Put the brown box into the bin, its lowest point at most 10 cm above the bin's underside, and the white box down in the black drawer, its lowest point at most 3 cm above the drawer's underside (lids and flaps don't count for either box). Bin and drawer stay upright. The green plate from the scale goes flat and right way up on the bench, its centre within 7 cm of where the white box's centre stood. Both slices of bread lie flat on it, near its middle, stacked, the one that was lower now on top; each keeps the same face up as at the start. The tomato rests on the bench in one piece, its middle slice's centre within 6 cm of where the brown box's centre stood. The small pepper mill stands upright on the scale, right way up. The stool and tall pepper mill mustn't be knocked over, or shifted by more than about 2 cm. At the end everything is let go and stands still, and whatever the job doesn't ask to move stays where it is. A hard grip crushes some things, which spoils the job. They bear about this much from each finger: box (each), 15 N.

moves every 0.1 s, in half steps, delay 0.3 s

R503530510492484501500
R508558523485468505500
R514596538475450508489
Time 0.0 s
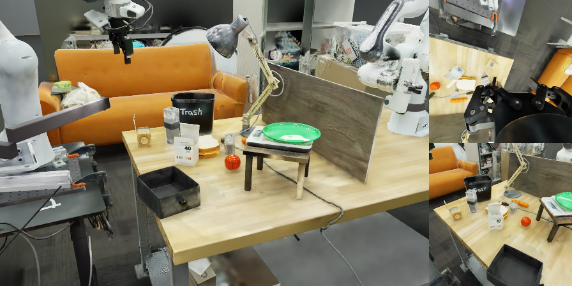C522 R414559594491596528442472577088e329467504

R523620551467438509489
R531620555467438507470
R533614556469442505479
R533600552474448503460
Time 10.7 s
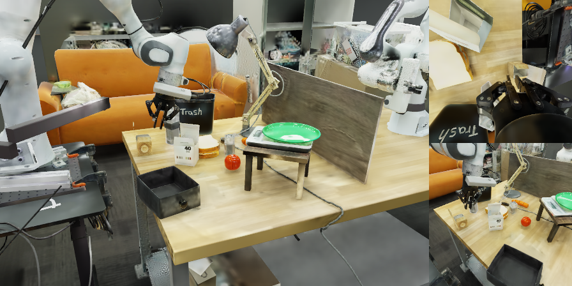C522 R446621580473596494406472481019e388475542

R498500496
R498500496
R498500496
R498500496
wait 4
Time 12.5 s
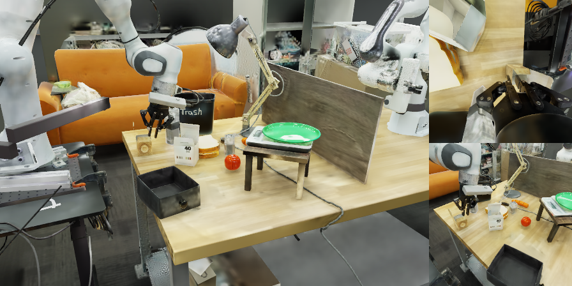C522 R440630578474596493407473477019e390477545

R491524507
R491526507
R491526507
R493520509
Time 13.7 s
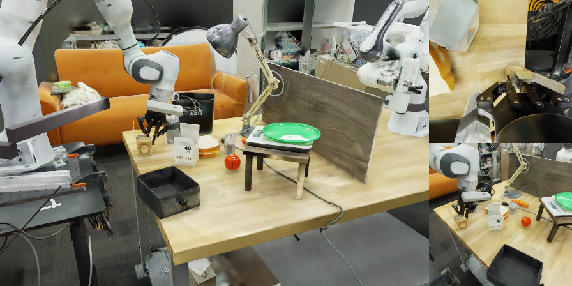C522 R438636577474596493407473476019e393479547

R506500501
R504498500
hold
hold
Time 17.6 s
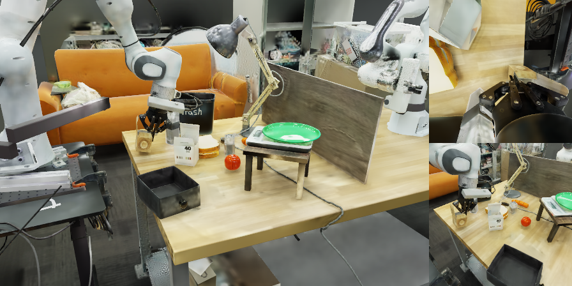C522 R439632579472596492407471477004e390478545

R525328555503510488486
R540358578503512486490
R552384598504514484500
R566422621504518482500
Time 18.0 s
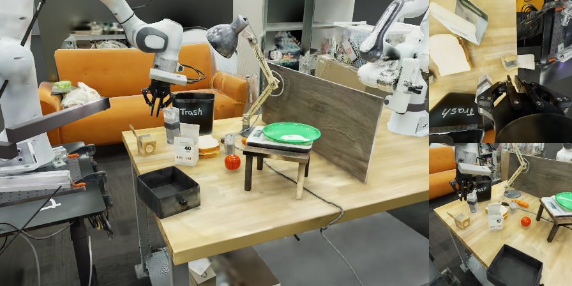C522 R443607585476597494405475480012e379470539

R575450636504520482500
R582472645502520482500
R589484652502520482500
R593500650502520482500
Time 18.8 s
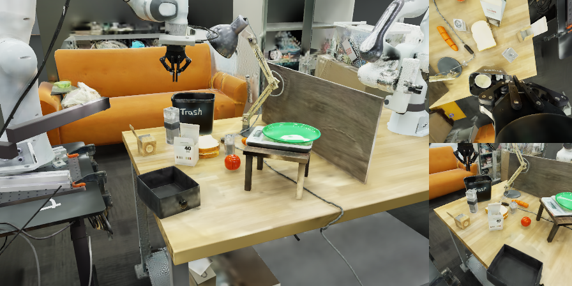C522 R463583619495600499400495498007e381473547

R532518541503504494500
R520508522
R513502513
R509500511
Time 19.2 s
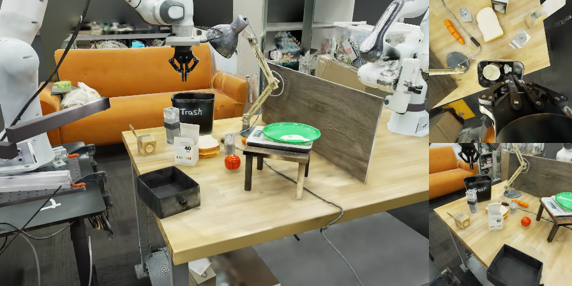C522 R471587633500600498400501505007e388480555

R505502509
R505504509
R503506506
R503504506
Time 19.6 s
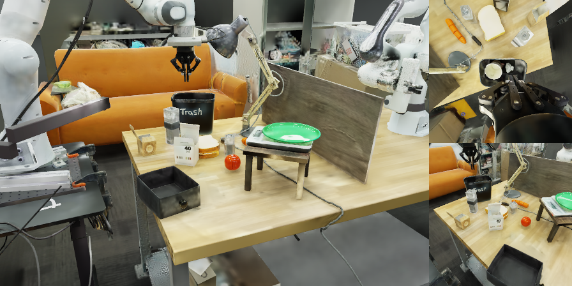C522 R472587634501600498400501506007e389482556

R502504504
hold
hold
hold
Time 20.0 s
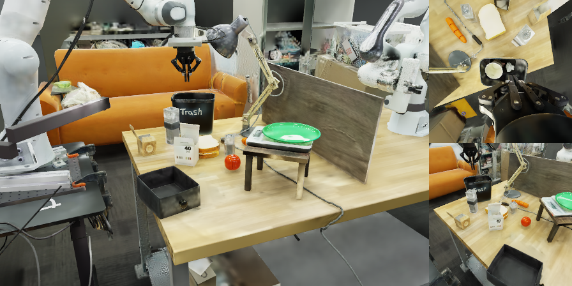C522 R473587635502600499400502506007e389482556

hold
R483506470501492506500
R468516440501484512500
R446526400498474518500
R429530368500470522500
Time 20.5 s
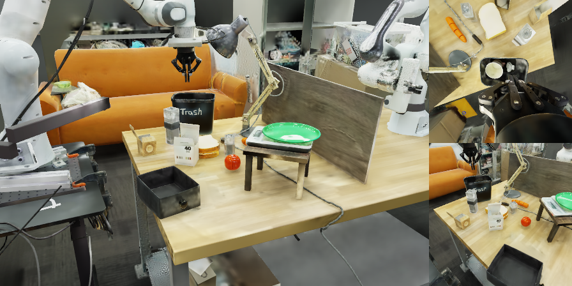C522 R473587635502600499400502506007e389482556

R414526353502466524500
R403522345501464526500
R399522347503464526500
R397522349503464526500
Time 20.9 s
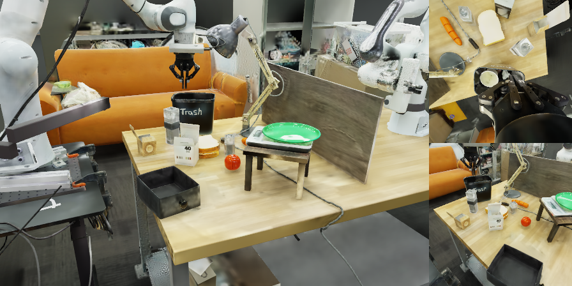C522 R470593625497600496400497496007e389481554

R399540361502466524513
R406556372502468522513
R420582399502476518510
R437600423503480512500
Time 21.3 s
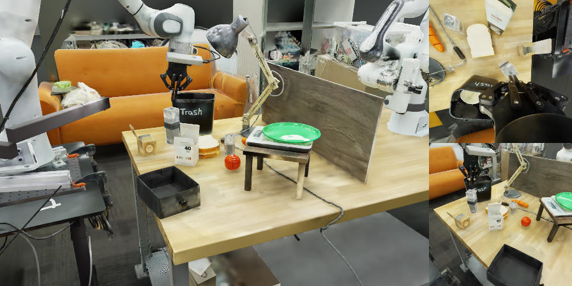C522 R459600601484598492404483477008e385475545

R453592447503486508500
R468580461503490506500
R480548476504494504500
R491522485504496502500
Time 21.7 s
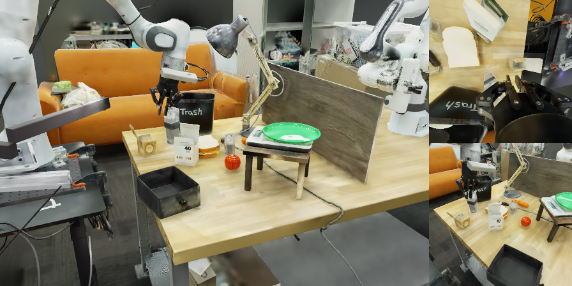C522 R449612586477597488410474466020e385474543

R495502491
R497494494
R497494494
R497494494
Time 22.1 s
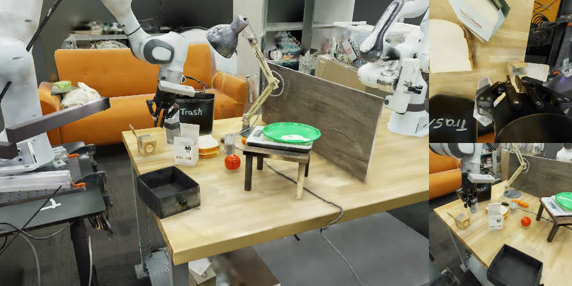C522 R446621583475596488411472463020e389476544

R495494493
R494494495
R492492499
R492492501
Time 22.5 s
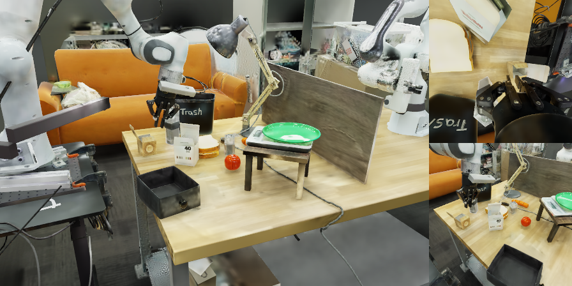C522 R447621582475596488412472462020e389476544

R494494503
R496496504
hold
hold
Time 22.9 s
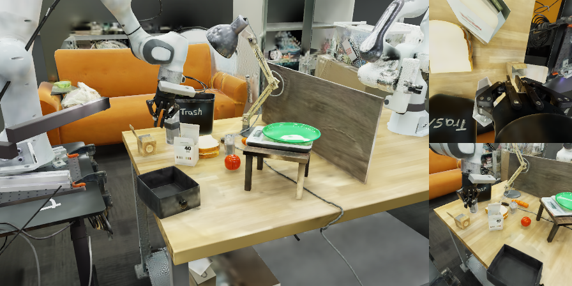C522 R446621582475596489412472462020e388476543

hold
hold
hold
hold
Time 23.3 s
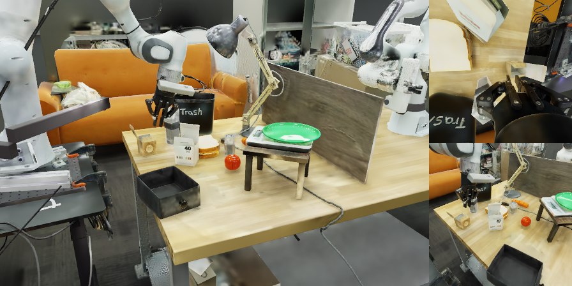C522 R446620582475596489412473462020e388475543

hold
R494522497
R489542493
R483560490
R481568488
R485562490
R488554495
R492544497
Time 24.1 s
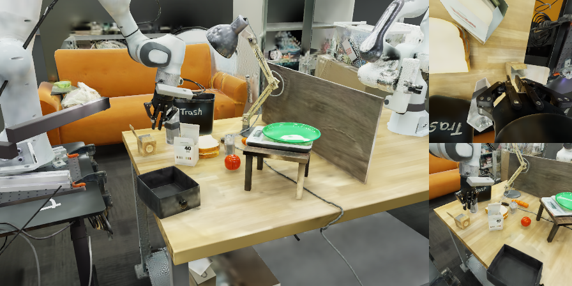C522 R444624581475596489412473462020e389476543

R494536497
R494532497
R496528498
R496526498
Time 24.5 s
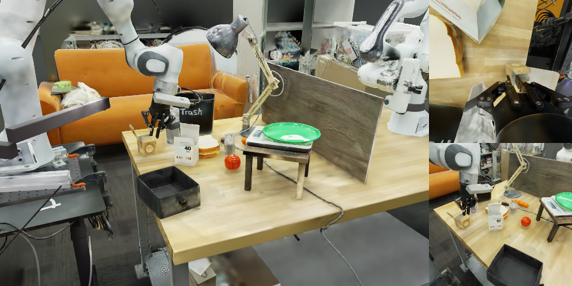C522 R442631579475596489412473462020e392478545

R496526500
R496526500
R498522500
R500516500
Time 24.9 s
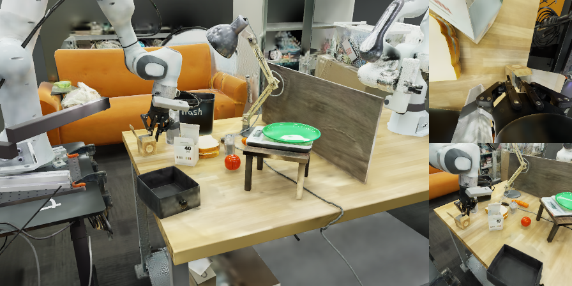C522 R441634579475596489411473462020e393480546

R500512500
R502510500
R502510500
R502510500
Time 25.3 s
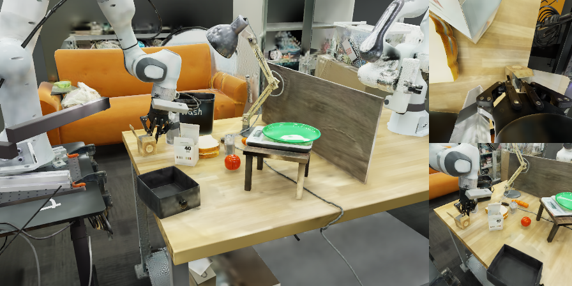C522 R440636579475596489411473462020e394480546

R502508502
R502506502
R504504502
R504502502
R504500502
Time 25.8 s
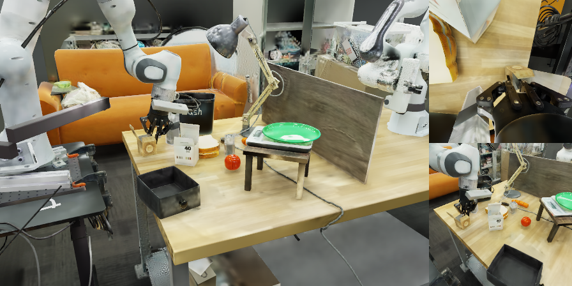C522 R440637579475596489412473462020e394481547

hold
hold
hold
hold
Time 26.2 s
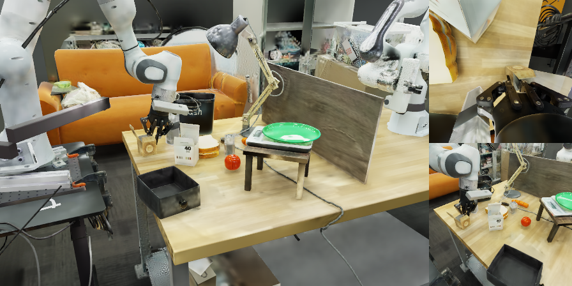C522 R440637579475596489412473462020e395481547

hold
R498500500498500502487
R498500500498500502487
R498498500498500502490
R498498498
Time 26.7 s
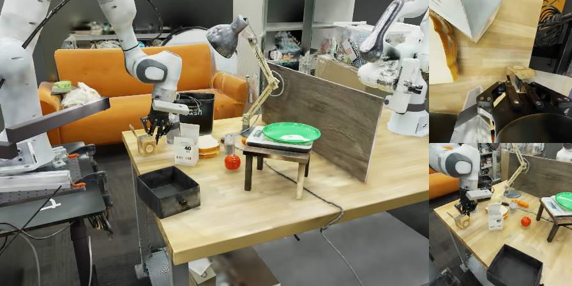C522 R441637579475596489412473462018e395481547

hold
hold
hold
hold
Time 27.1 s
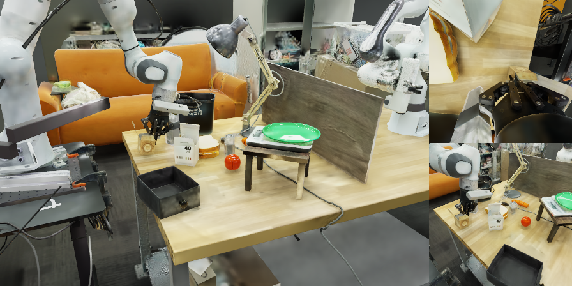C522 R441637579475596489412473462007e395481547

hold
hold
hold
hold
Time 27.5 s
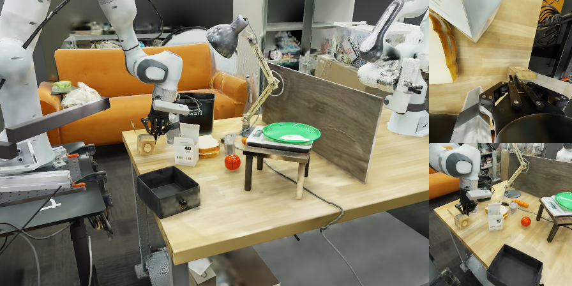C522 R440637579474596489412472462007e395481547

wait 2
R500482498
R500462496
R498444496
R499428494
R497422492
R495422489
R491442489
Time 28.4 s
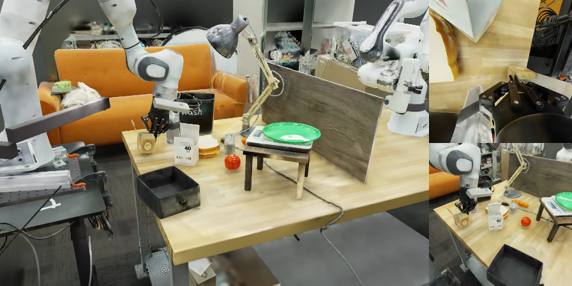C522 R441634579473596488412471462007e394480546

R489462489
R487480489
R487490489
R489494489
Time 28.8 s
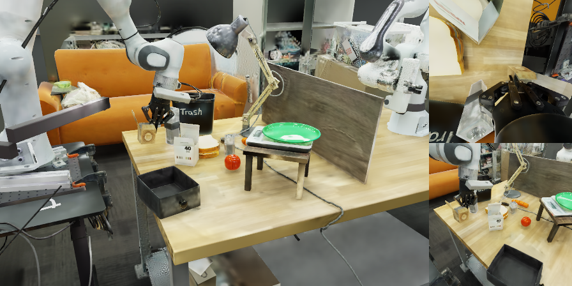C522 R442625579473596488412471462007e389476544

R491492491
R495492493
R496492496
R500494498
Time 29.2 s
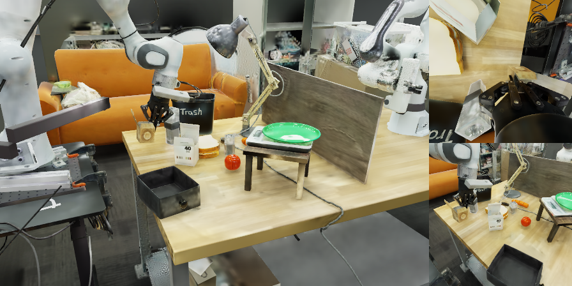C522 R441624579473596488412471462007e388475543

hold
hold
R504504500
R504504500
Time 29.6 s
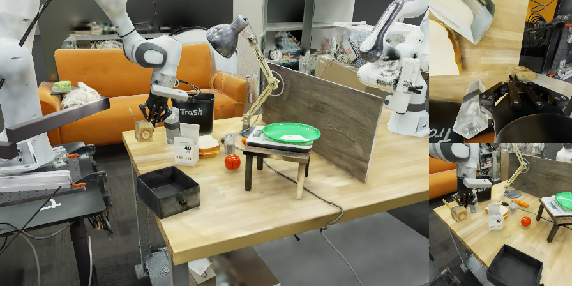C522 R440623578474596488412471462007e386474542

R504504500
R504504500
R504504500
R502504500
R502504500
R502504500
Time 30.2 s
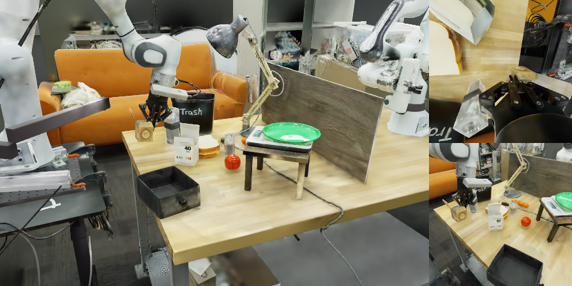C522 R440623578474596488412472462007e386474542

R502504500
R502504500
hold
hold
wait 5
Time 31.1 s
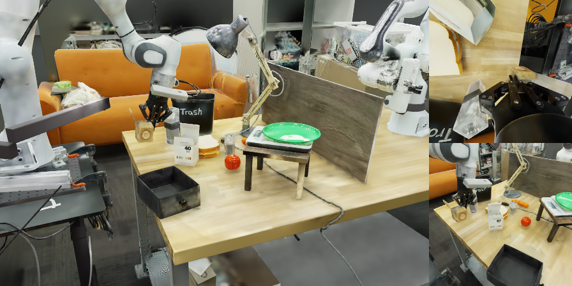C522 R440623578474596488412472462007e386474542

hold
R509466515502502498500
R514434525504506498500
R520390540504510496500
R517354550504512498500
R517338566506516499500
R518338578508518497500
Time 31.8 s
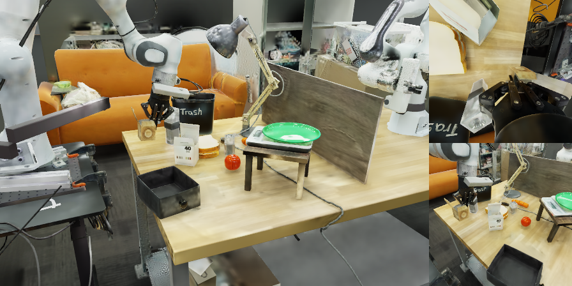C522 R443621580476597489411474463007e385474542

R524364601510524497500
R532392618511526495500
R541426635511530495500
R550452646511532495500
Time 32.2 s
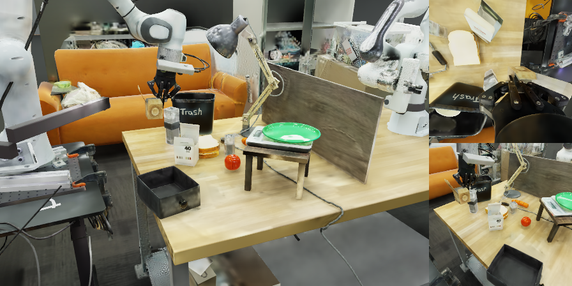C522 R450600588480598493407479470007e379470539

R555470652510534497500
R563482657512534497500
R567496655513534495500
R569508656513532495500
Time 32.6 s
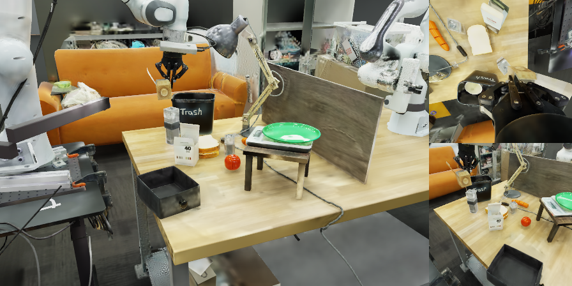C522 R458586606488599501402488483007e378470541

R557520630511526495500
R545526607508520497500
R527524569504512500500
R514514542502506500500
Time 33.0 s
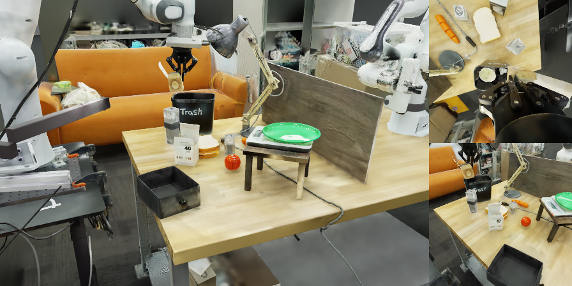C522 R467584623493600507400494498007e385475547

R506506525
R498500516
R495498512
R493500511
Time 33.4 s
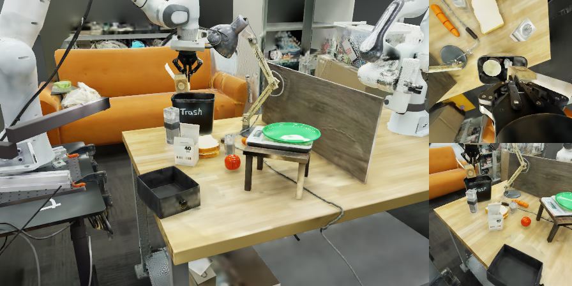C522 R473588635496599510400495506007e391481553

R493502509
R495502506
hold
hold
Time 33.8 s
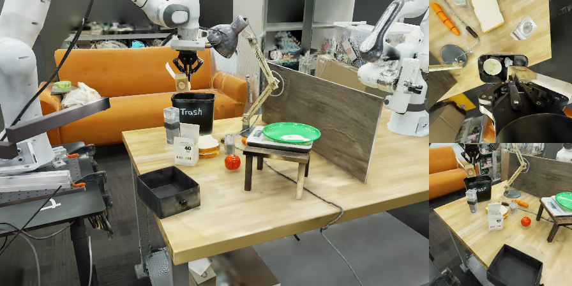C522 R473587636496599510400496506007e391482554

hold
hold
hold
hold
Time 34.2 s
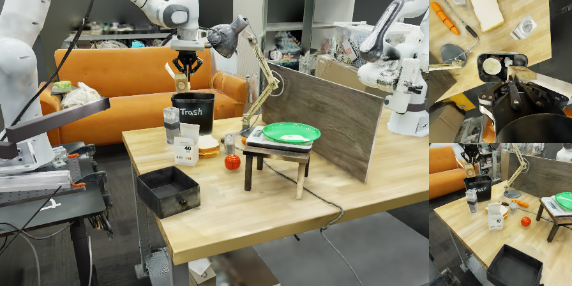C522 R473588637496599510400496506007e391482554

R496500500
R500528500
R504556498
R506582499
R508600501
R508592501
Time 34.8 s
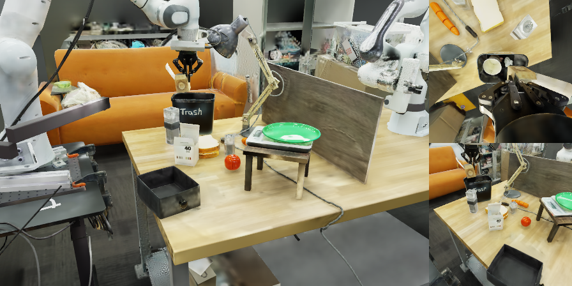C522 R473589637496599510400495506007e392483555

R504588500
R502576500
R502566500
R500548500
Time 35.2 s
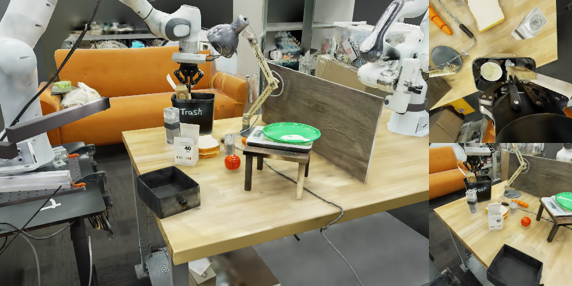C522 R474602637495599509400494507007e395487558

R500540500
R500532500
R498530500
R498528500
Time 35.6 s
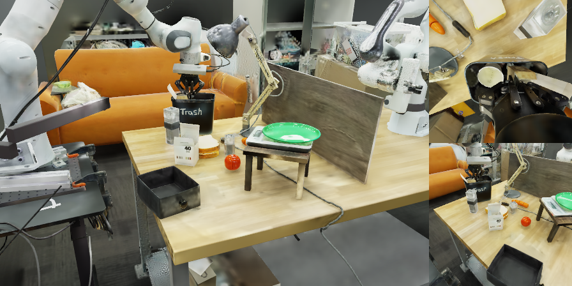C522 R474612637494599509401494508007e398491560

R498520500
R498518500
R498518500
R498518500
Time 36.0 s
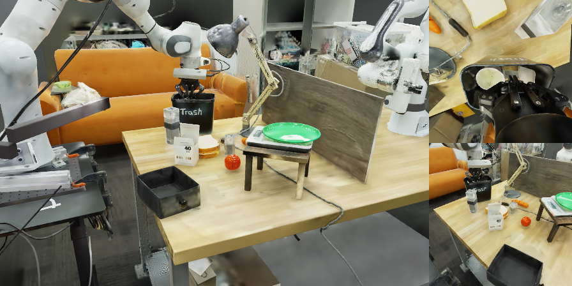C522 R474616637495599509400494508007e400493561

R498522500
R498518500
R498512500
R498506500
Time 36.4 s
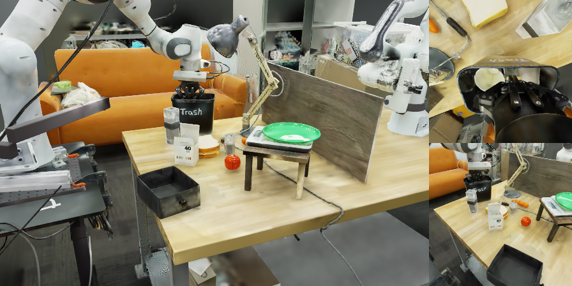C522 R474618636495599509400494508007e400494561

R498502500504496498511
R498500500502498498511
R496500498502498500508
hold
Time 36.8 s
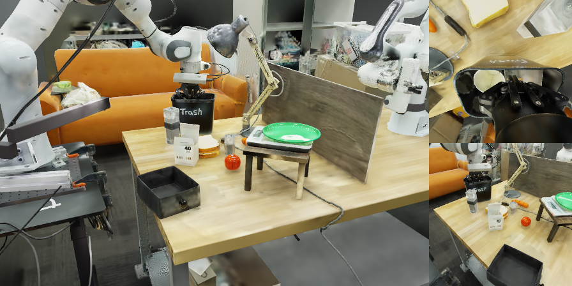C522 R474620637495599509400494507008e401495562

R498498498
R498496498
R498496498
R498496498
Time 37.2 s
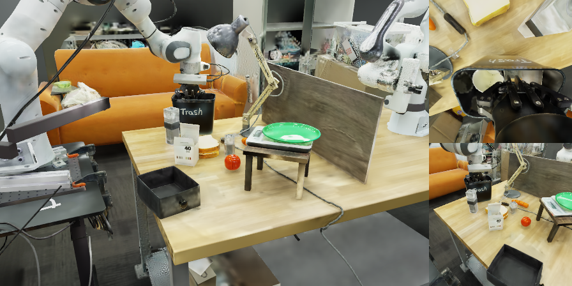C522 R474621637495599510400495506018e401495562

R498496498
R498496498
R498496498
R498496498
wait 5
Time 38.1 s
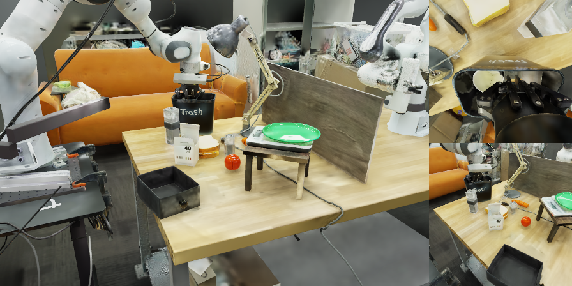C522 R474620636495599510400495506018e401495561

R498474500
R496448500
R494408497
R488376495
R494380455500502504511
R500396420503504506511
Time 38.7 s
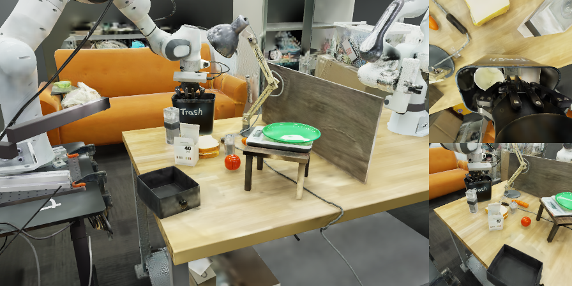C522 R474617637496599511400495506018e399493560

R508438376505506509508
R513472349507506509500
R512498338507506509500
R512508342509506509500
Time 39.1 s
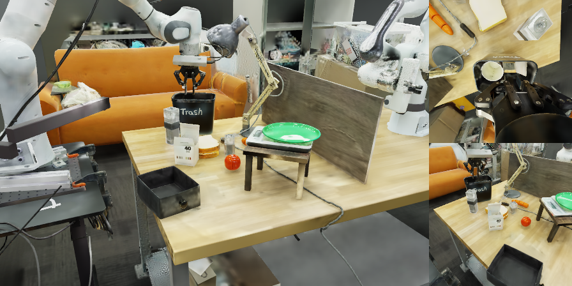C522 R475600632495599513400494506029e395485554

R513510349509506507500
R517508353511506507500
R521506355512506505500
R523506354512506505500
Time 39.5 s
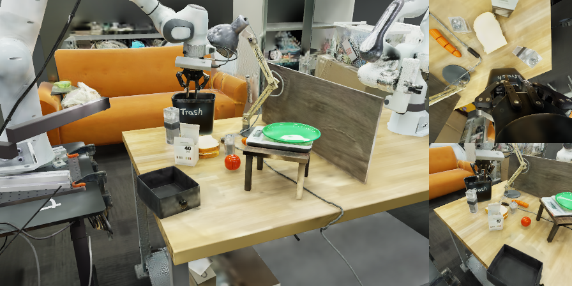C522 R479599608490598518401489509028e393479544

R523506354510506505500
R521504353509506507500
R521504355511506507500
R522502358511506509500
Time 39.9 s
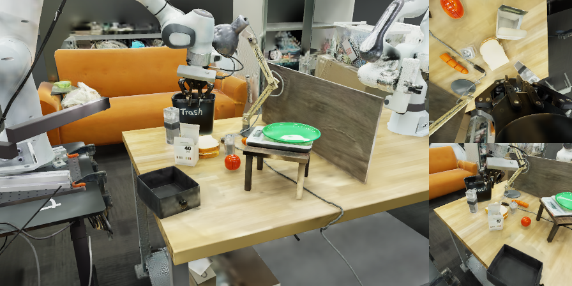C522 R482601584488596524402485512028e393476536

R523518370511504507500
R524534382509504507500
R522548418507502507500
R520560446505502507500
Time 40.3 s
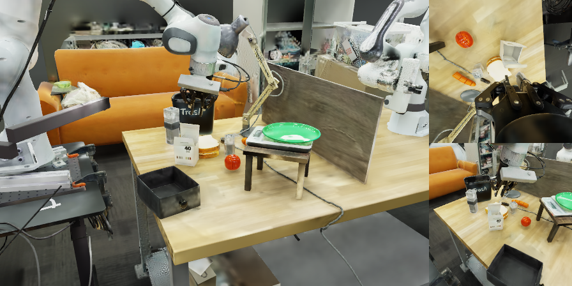C522 R485603561486594530403481515028e394476529

R520546478
R523530494
R526514503
R526504503
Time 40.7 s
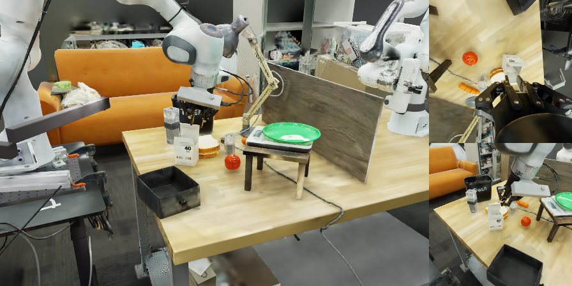C522 R485608547484593534404478516028e397478524

R526502503
R524502502
R520504502
R512506501
